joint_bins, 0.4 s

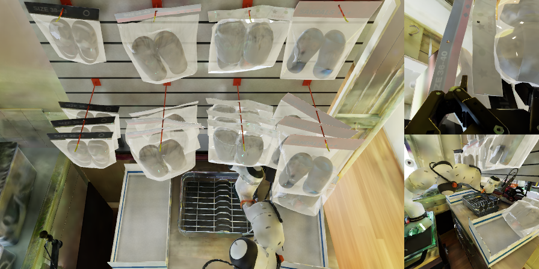R joints -47 66 56 -66 -122 104 -22, 784 -414 179, 22 -89 -39, -65 17 -74, 65. Camera -16 2 1504, 59 2 -80, 3 -100 0

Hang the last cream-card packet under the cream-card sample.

128 127 127 127 127 127 130 197
